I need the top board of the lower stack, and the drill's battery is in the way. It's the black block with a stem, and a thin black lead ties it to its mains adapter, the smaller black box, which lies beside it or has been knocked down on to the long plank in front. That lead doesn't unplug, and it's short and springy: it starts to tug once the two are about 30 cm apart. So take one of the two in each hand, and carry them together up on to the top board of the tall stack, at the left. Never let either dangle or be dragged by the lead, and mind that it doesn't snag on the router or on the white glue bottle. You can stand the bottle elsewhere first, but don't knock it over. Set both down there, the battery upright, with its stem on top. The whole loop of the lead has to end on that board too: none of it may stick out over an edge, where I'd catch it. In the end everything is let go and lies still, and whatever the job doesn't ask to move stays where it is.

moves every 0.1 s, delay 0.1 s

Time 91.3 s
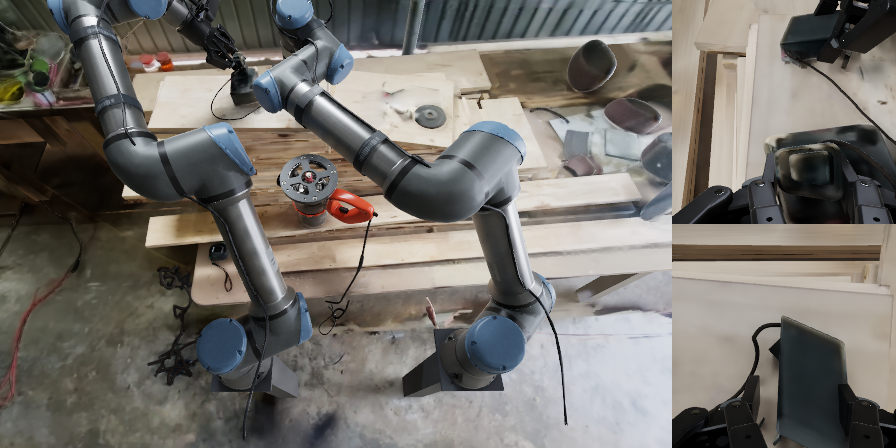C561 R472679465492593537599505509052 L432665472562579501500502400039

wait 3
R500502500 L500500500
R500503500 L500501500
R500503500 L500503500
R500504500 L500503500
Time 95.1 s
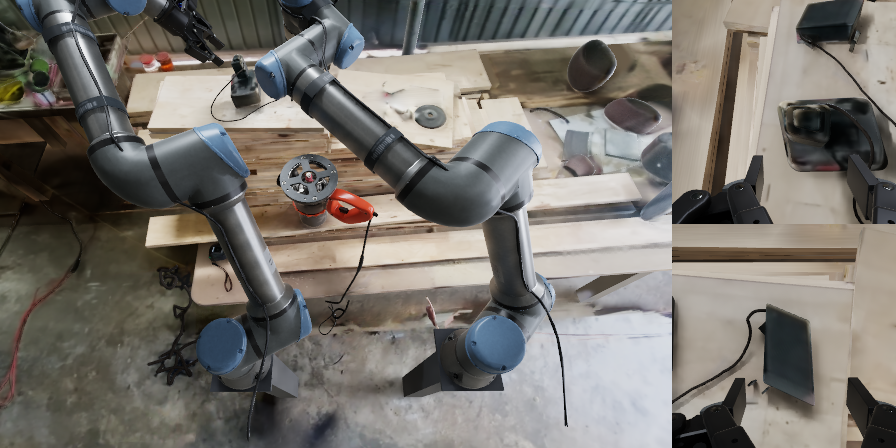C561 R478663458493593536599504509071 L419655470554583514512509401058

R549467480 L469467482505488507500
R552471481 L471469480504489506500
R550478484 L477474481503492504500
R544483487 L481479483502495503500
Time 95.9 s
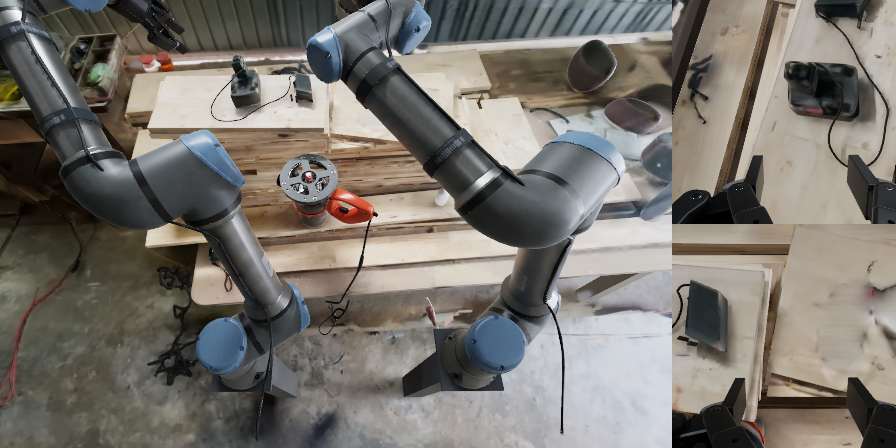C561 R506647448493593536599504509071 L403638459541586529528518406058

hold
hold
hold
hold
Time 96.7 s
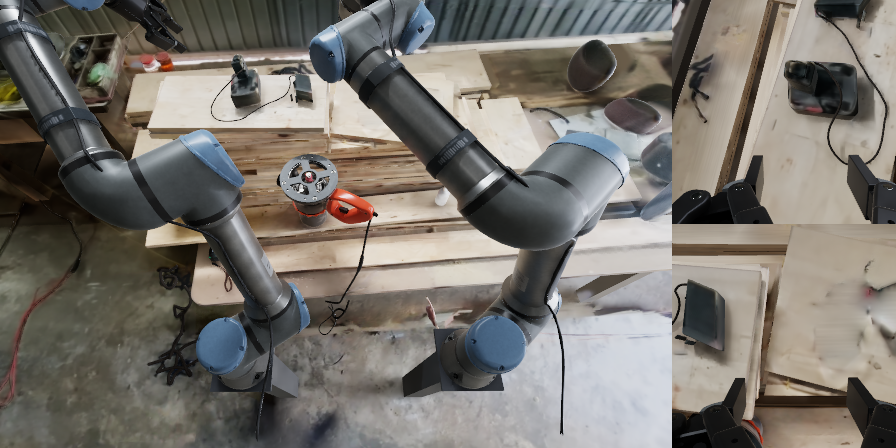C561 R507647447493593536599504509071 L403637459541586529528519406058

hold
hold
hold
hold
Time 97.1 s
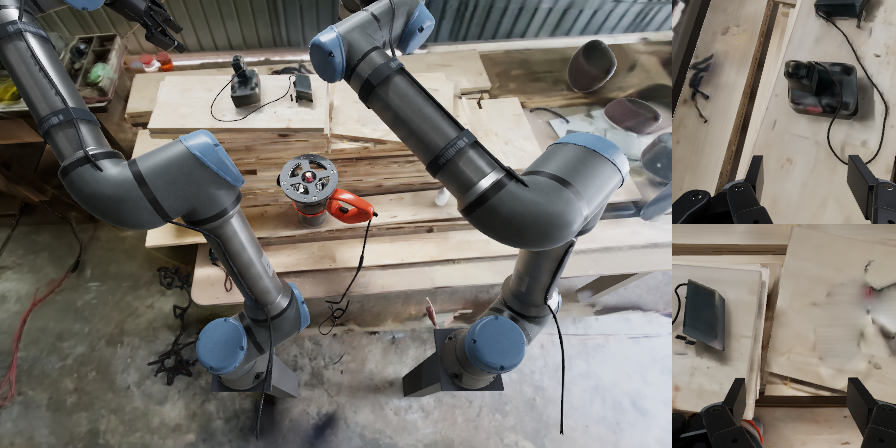C561 R507647447493593536599504509071 L403637459541586529528519406058

hold
hold
hold
hold
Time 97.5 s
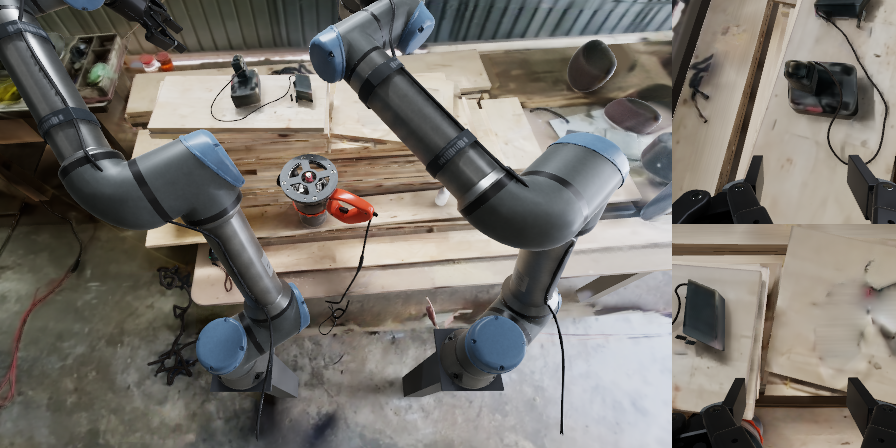C561 R507647447493593536599504509071 L403637459541586529528519406058

done
